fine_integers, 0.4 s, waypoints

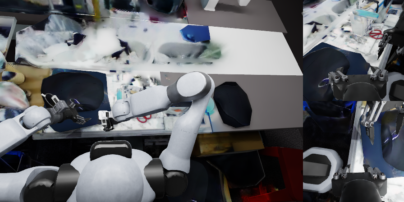R 300 63 110, 5 35 -93, 98 14 11, 42. L 371 156 148, 36 -53 -77, -84 -53 -3, 90. Camera 0 -11 1137, 40 -19 -90, -8 -98 18
29955,6306,10987,-18907,-22151,-4575,4164,37088,15625,14761,23548,-13131,8763,8980

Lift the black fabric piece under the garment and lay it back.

29945,6305,11003,-18894,-22168,-4556,4316,32561,16643,8322,24447,-17071,5772,8980
